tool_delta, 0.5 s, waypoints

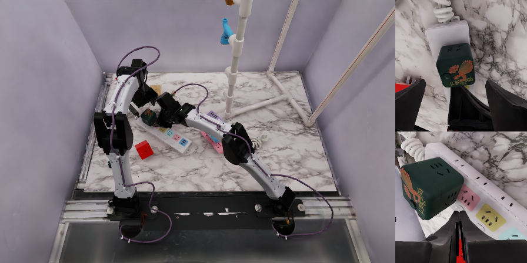R -194 891 556, -54 73 42, 77 63 -12, 0. L -246 827 597, -18 96 19, 68 -2 73, 83. Camera 952, 0 87 50, 100 0 0

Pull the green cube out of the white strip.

R500500500500500501500 L489501504506488484499
